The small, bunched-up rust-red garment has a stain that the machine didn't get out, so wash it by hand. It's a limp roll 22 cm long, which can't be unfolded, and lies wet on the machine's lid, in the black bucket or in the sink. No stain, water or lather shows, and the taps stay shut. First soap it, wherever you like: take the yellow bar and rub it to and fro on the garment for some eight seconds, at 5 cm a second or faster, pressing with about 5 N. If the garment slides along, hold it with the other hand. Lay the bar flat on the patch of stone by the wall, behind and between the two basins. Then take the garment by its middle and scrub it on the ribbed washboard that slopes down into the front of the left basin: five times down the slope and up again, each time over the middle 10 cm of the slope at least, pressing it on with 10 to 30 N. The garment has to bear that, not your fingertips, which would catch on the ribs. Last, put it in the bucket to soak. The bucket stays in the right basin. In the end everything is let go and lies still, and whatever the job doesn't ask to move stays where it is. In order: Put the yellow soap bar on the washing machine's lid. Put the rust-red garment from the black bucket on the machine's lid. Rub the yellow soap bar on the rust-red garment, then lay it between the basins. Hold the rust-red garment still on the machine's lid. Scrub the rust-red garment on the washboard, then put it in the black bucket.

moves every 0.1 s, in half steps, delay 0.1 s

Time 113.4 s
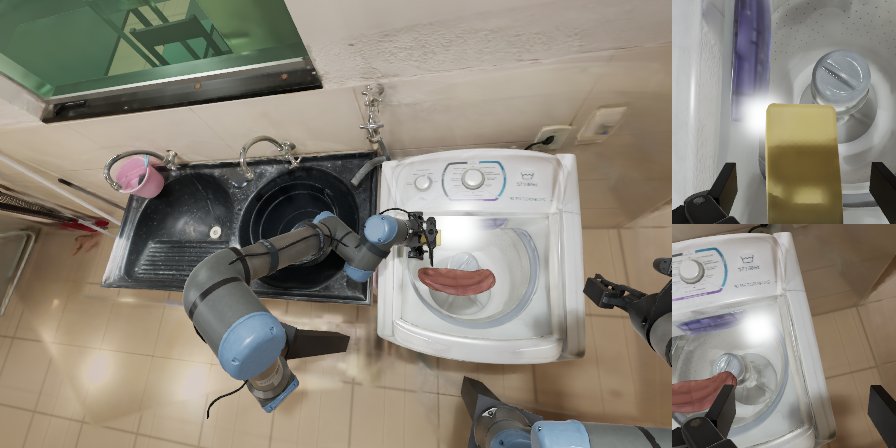C565 R580673273514587548595502469087 L499770328535592517491521403088

L508516503
L506510502
L504508502
L504506502
L502506502
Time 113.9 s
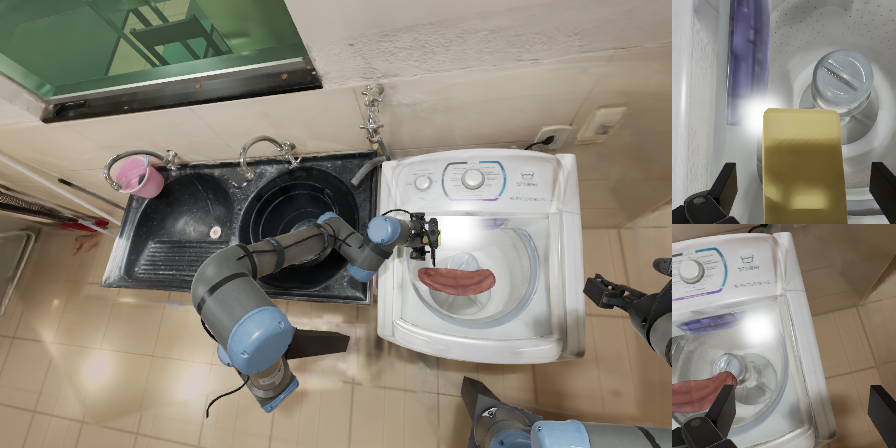C565 R580673273514587548595502469087 L501773329535592517491521403088

hold
hold
L500502500500500498460
L500502500500500498460
L500502500500500500460
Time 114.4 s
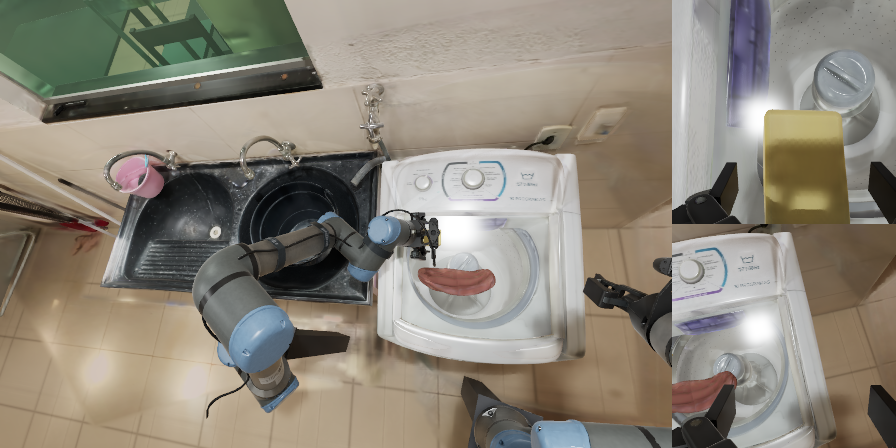C565 R580673273514587548595502469087 L501774329536592517492521403079

L500500500500500500460
L500500500500500500460
L502500500500500500460
L500500500500500500460
L500500500500500500460
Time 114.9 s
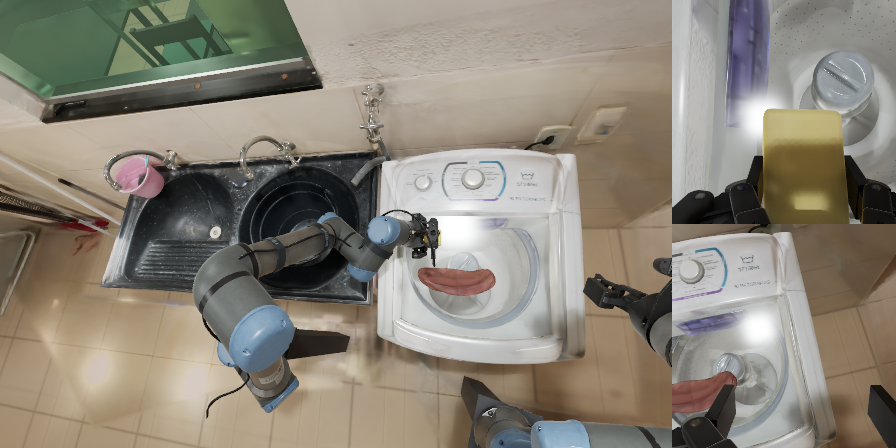C565 R580673273514587548595502469087 L501774329536592517492521403053

hold
hold
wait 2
L500488498
L500476498
L500464498
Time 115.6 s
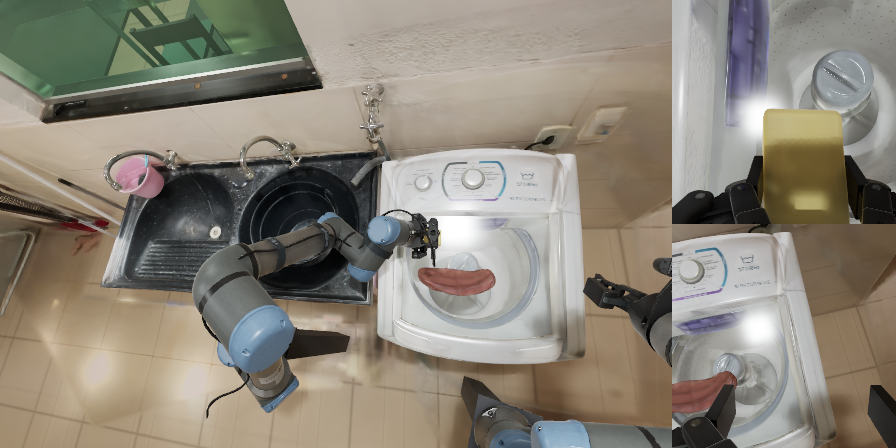C565 R580673273514587548595502469087 L501773328535592517491521403053

L502462498
L502462498
L504464498
L502476500
L502488500
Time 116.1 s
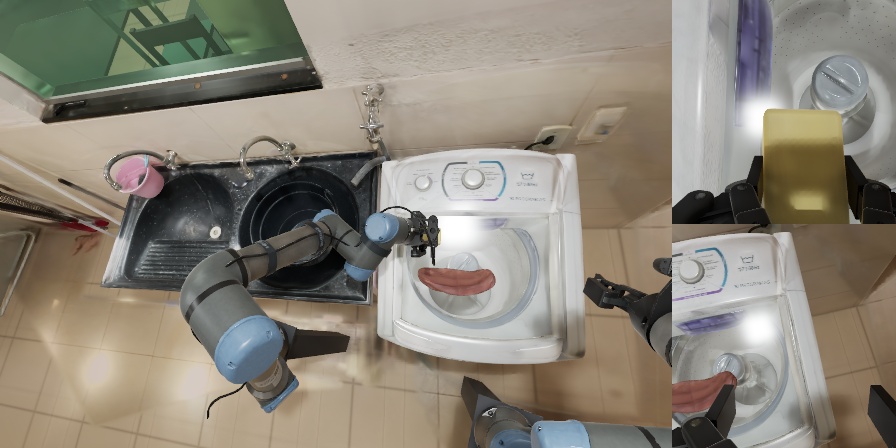C565 R580673273514587548595502469087 L501766328535592516491521403053

L502496502
L502496502
L502496502
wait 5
L514494445502508502490
L538484343504524504490
L539482301504532504490
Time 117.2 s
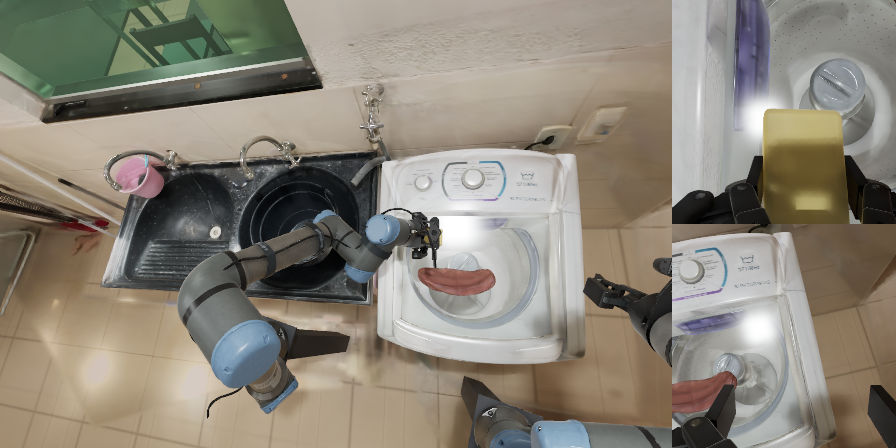C565 R580673273514587548595502469087 L503764322536592516488522403053

L522490372502520502490
L502500464500506500490
hold
hold
hold
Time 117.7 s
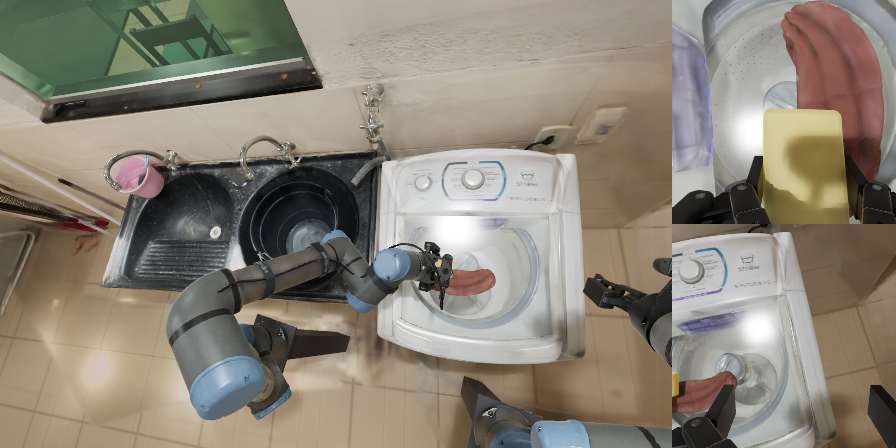C565 R580673273514587548595502469087 L507762301537592514477523405053

hold
L499506480498502502490
L498514442496502504490
L497516424496504506490
L497508450
L499502486
hold
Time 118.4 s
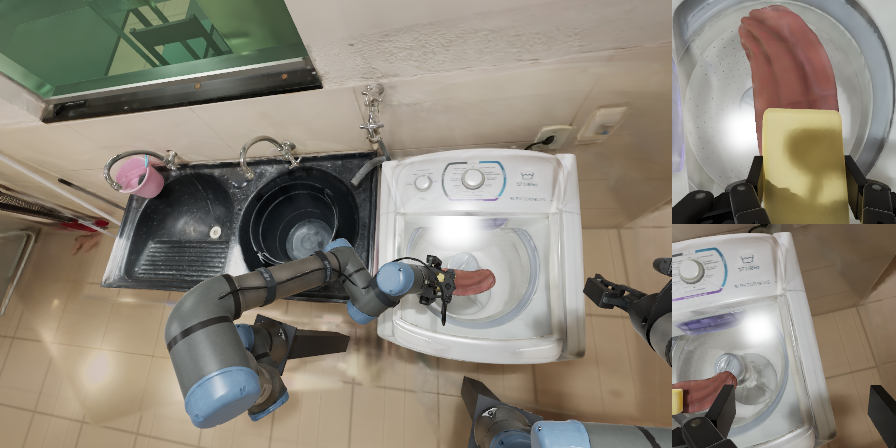C565 R580673273514587548595502469087 L506764292534593511475521406053

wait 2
R496506506500502502500
R489524521499506508500
R477550542497512516500
R466578562496518524500
R455602573494524530500
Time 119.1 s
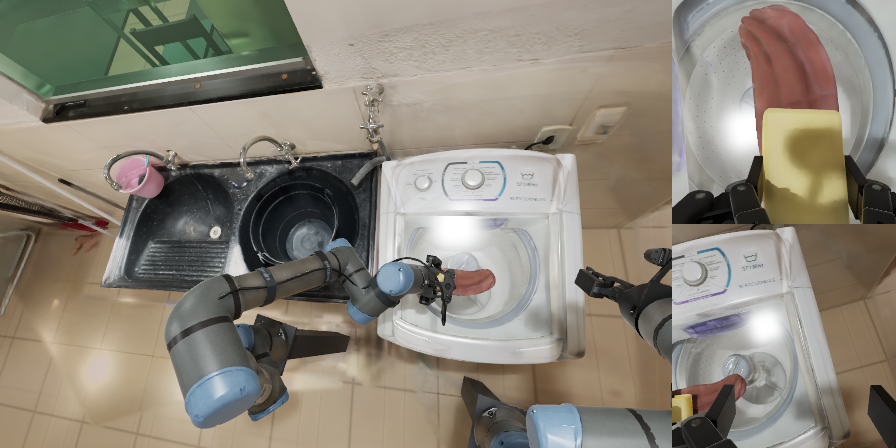C565 R578679278511588546593508464087 L506764292534593511475521406053

R445626580490528537500
R435644576487532541500
R430660569485538543500
R425670555481542545500
R422674539479544545500
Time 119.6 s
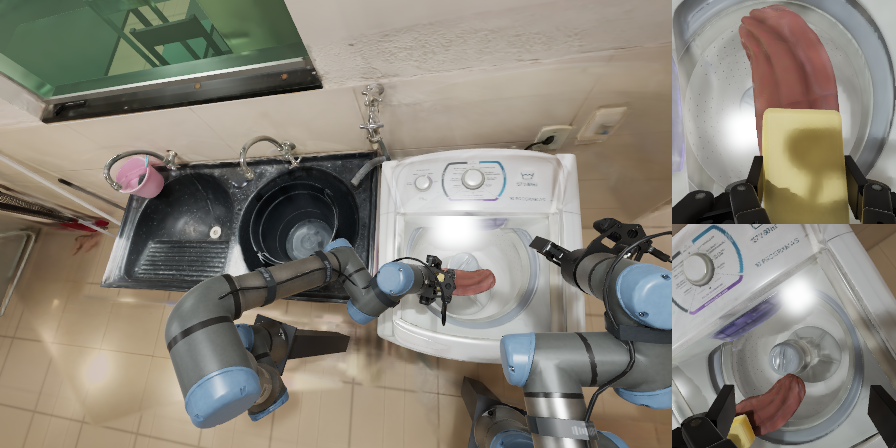C565 R564710295493592538575530440087 L506764292534593511475521406053

R423672523475544546500
R424666505473544542500
R429656489470542538500
R434640474470540534500
R442622466472538532500
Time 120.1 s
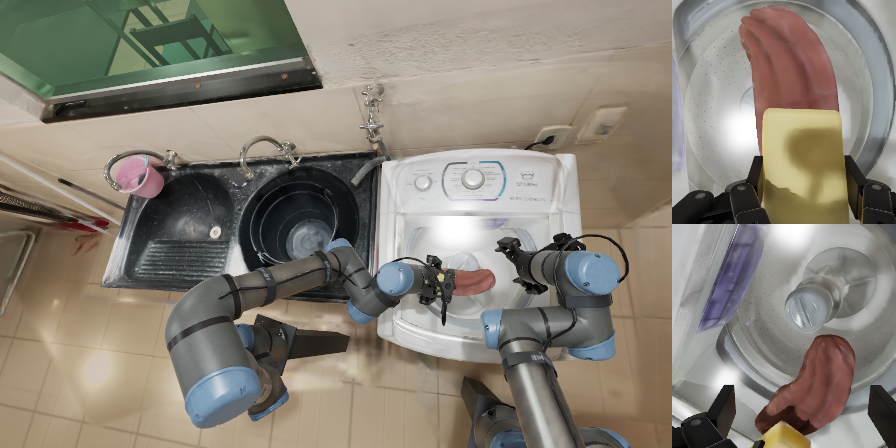C565 R547748297473593524537534413087 L506764292534593511475521406053

R449602461474534528500
R459580463477526522500
R470558470483520515500
R483534481491512509500
R491514491496506504500
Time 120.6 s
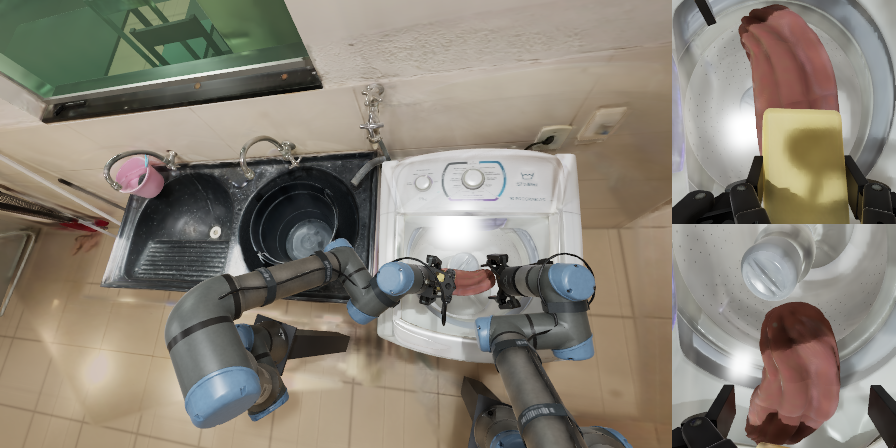C565 R537768290460590516511522403087 L506764292534593511475521406053

R498504498
hold
hold
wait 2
R496510504500496498500 L500506500500498498490
R492520507 L500512502500496498490
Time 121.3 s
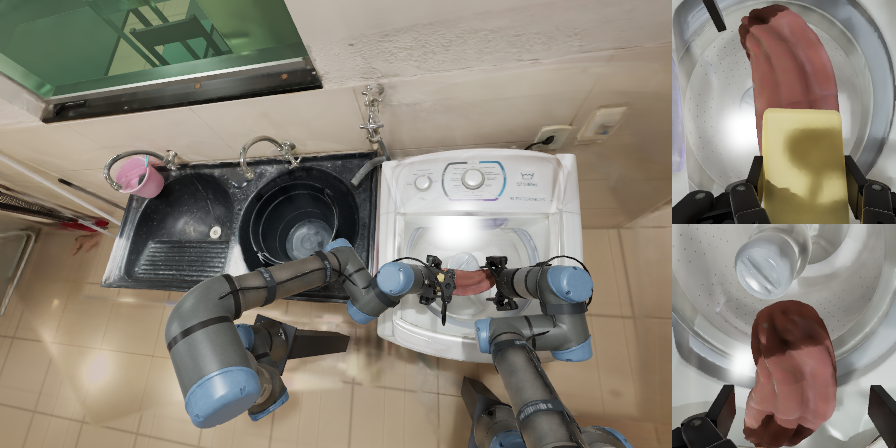C565 R537769289460590515509521403087 L506764292535593512475521405053

R489528511500494498500 L500518502
R489526509500494500500 L500518502498496500490
R492520507 L498514502
R492516505 L498512502500496500490
R492516505 L498512502
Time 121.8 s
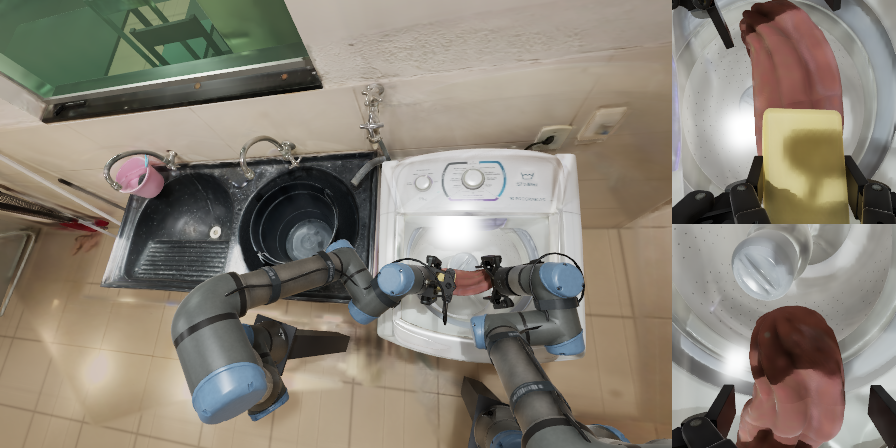C565 R535774291460590514513520403087 L507767292535593512478521405053

R490518503 L500512502
R494512502 L500508498
R494512500 L500506500
R494512502 L500506500
R494514502 L498508500
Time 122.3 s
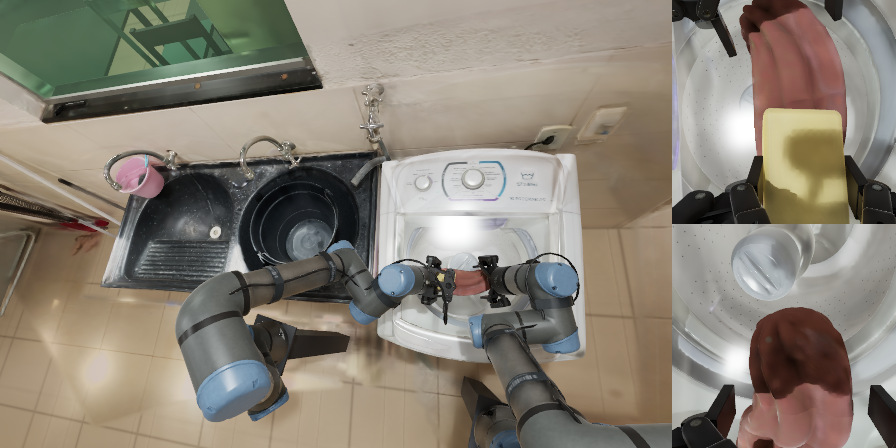C565 R533777292459590514513521403087 L507769293535593513479521405053

R494512502 L498506500
R496510500 L498506500
R496510500 L498506502
R496510500 L498506502
R496510500 L498504502
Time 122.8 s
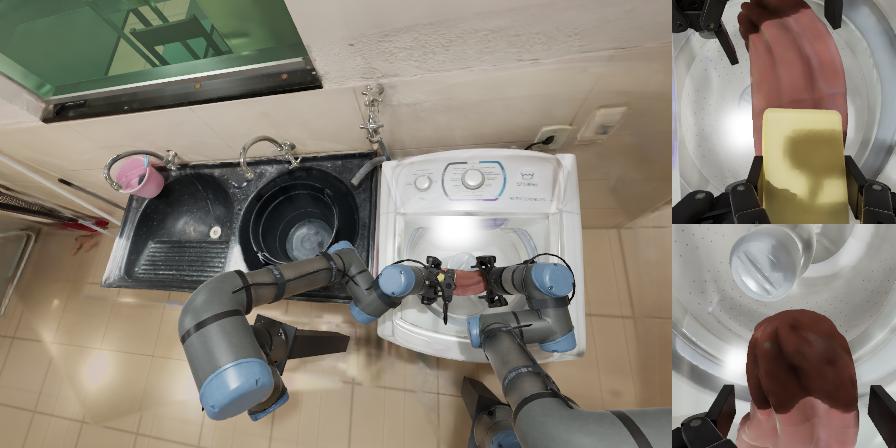C565 R532780292459590514513521403087 L507770293535593513479521405053

R496508500 L498504500
R498508500 L498504500
R496508500 L498504500
R498508500 L500504500
R498506500 L500504500
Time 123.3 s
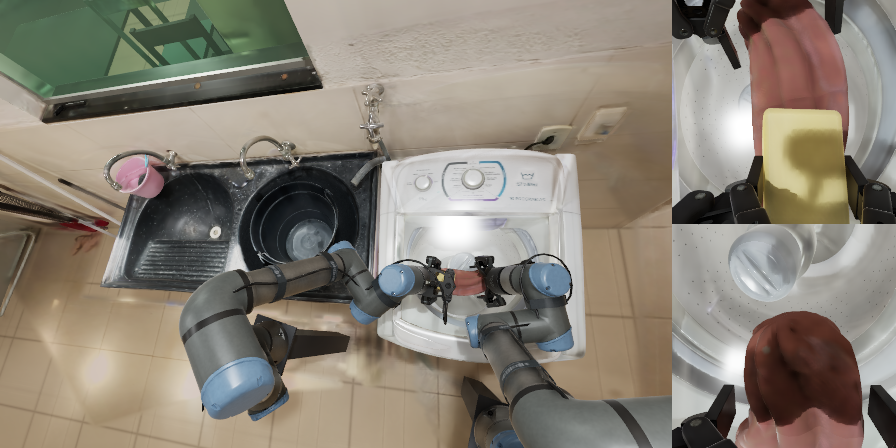C565 R531781292459590514513521403087 L507771293535593513479521405053

R498506500 L500504500
L500504502
L500506502
L498506502
L498506500
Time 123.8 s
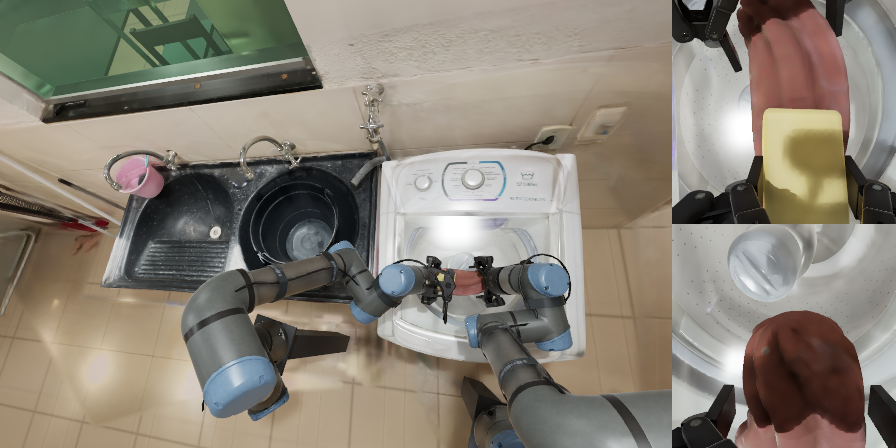C565 R531782292459590514513521403087 L507772293535593513479521405053

L498506500
L498506498
L496506498
L496506498
R500500500500500500460 L496504498
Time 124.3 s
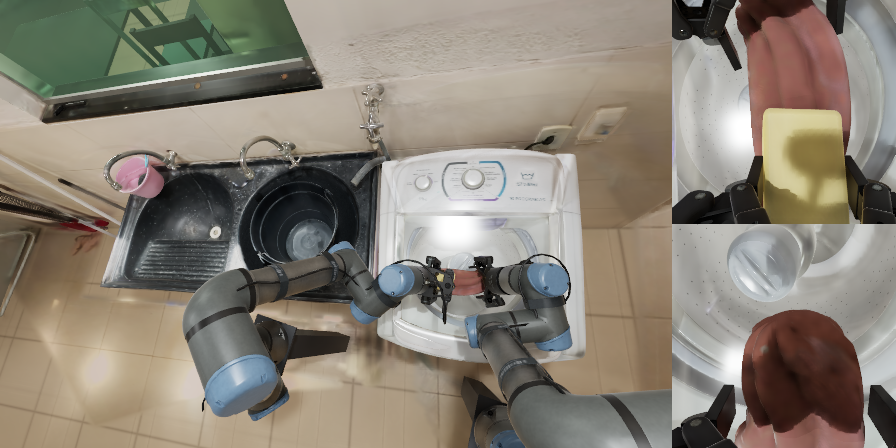C565 R531782292460590514513521403087 L507773293535593513479521405053

R500500500500500500460 L496504498
R500500500500500500460 L496504498
R500500500500500500460 L496504498
R500500498500500500460 L496504498
R500500498500500500460 L496504500
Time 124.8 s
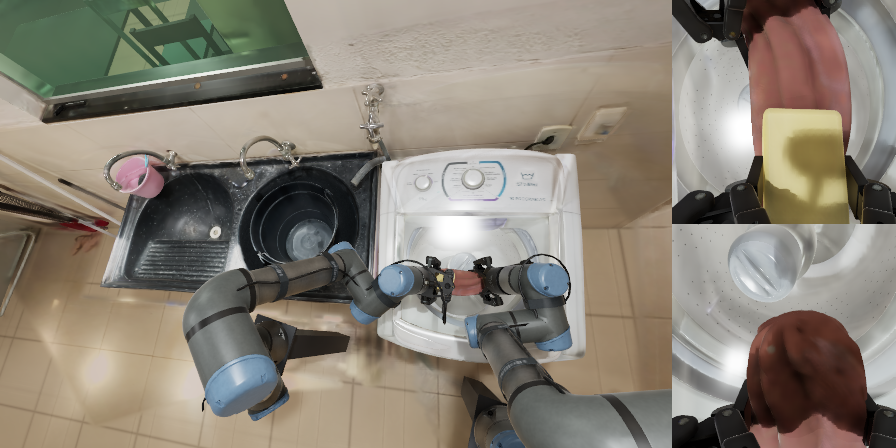C565 R531782292460590514513521403064 L506773293535593513479521405053

R500500498500500500460 L496504500
L496504500
L496504498
L496504498
L496504500
L496504500
L496504500
L496504498
L498504498
L496504500
L496504500
L496504500
L498504500
L498504500
L496504500
L496504498
L496504498
L496504500
L486502503
L474502506
L462502508
L462502508
L462502508
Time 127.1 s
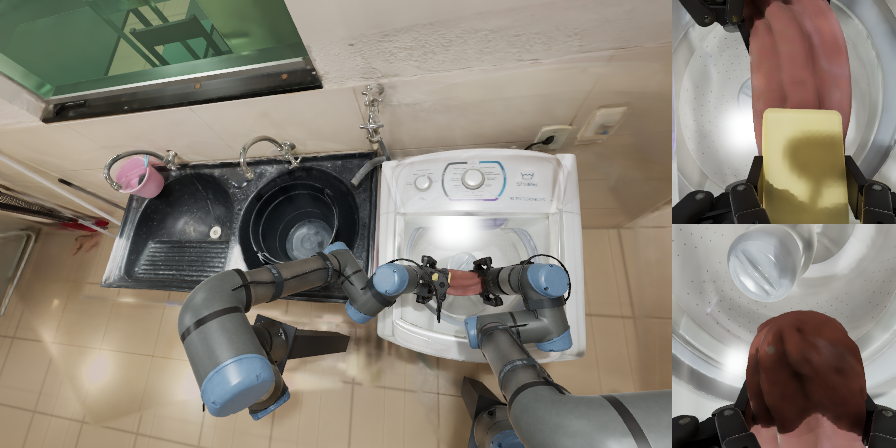C565 R531782292460590514513521403063 L503773294536593513478521405053

L464502508
L464502508
L468502506
L492500503
L516500497
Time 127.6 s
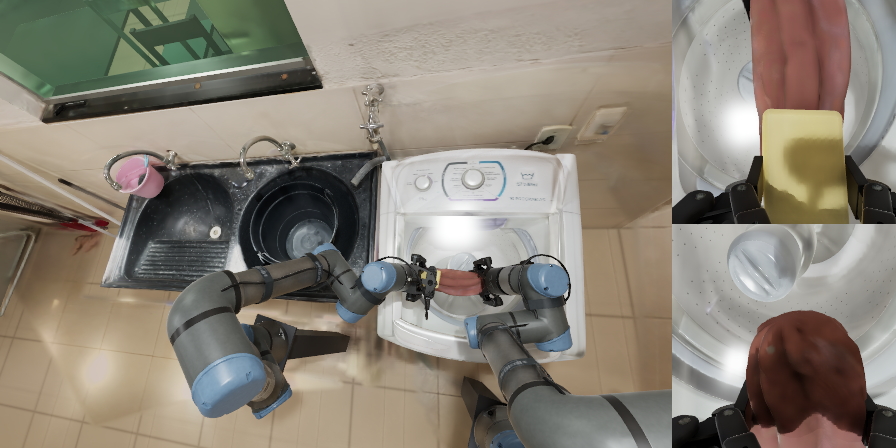C565 R531782292460590514513521403063 L496773296535593513478521405053

L532500494
L531502490
L531502490
L531502490
L531502490
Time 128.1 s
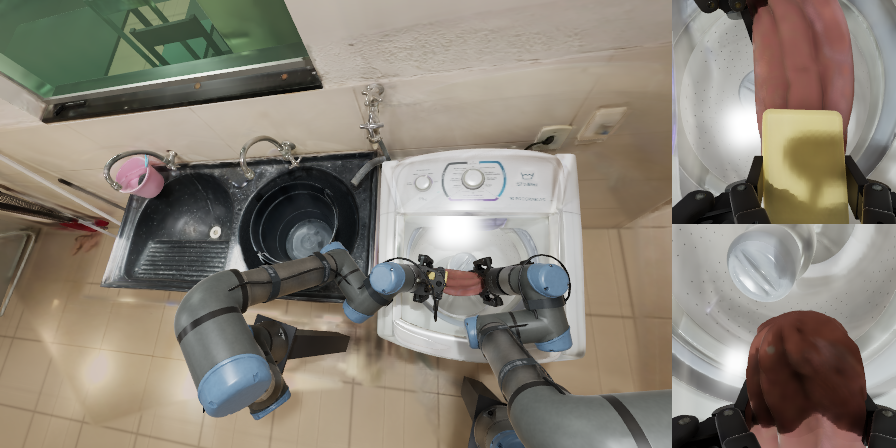C565 R531782292460590514513521403063 L502772295535593513479521405053

L531502490
L531504490
L534504492
L534504492
L532504492
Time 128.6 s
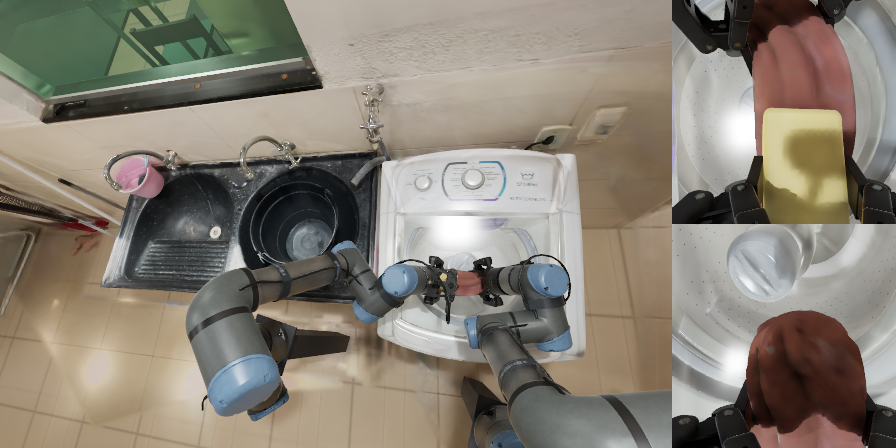C565 R531782292460590514513521403063 L509773293535593513479521405053

L531504490
L531504490
L531504490
L530504492
L508502495
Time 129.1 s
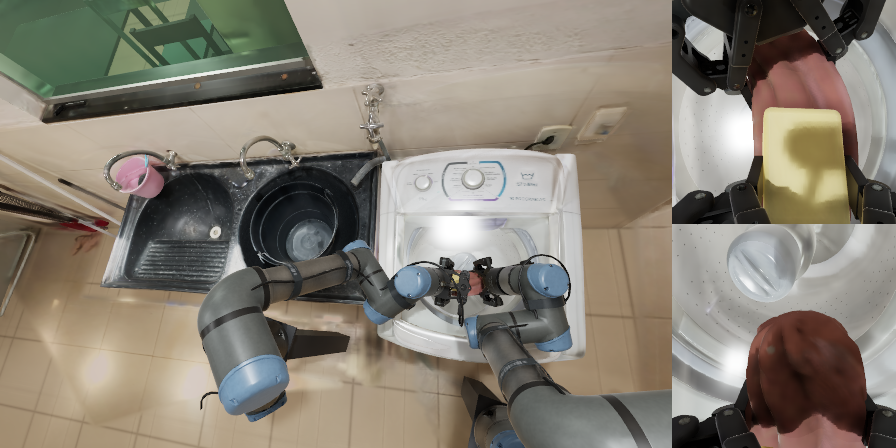C565 R531782292460590514513521403063 L517773292535593513479521405053

L486500501
L468500504
L466498508
L464500508
L464500508
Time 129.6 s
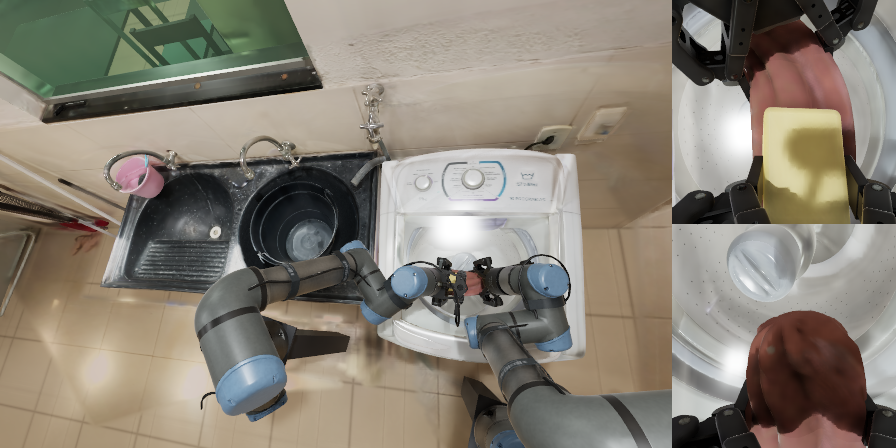C565 R531782292460590514513521403063 L513773292535593513478521405053

L464500506
L464500506
L464500508
L464502508
L464502508
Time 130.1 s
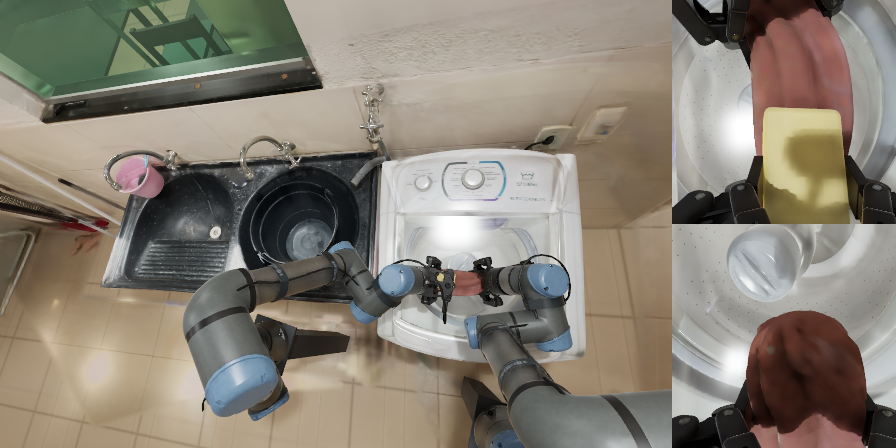C565 R531782292460590514513521403063 L506772293536593513478521405053

L462502508
L464502508
L464502508
L464502506
L462502506
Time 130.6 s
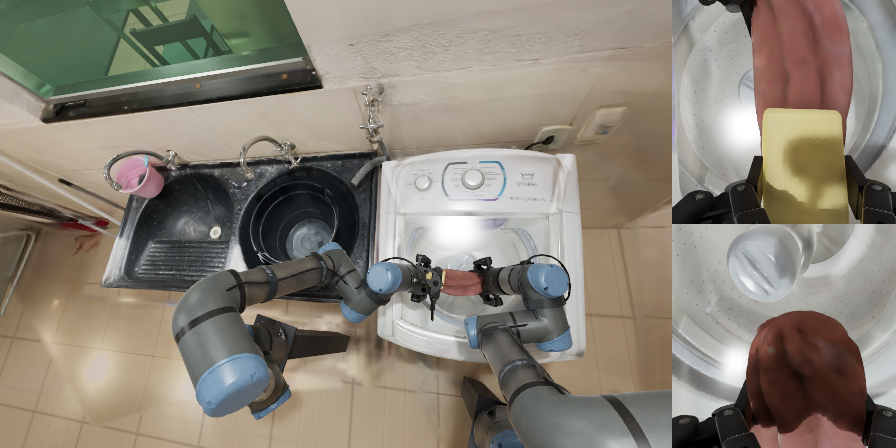C565 R531782292460590514513521403063 L499772295536593513478521405054

L488502503
L514500497
L532500494
L531502490
L532502492
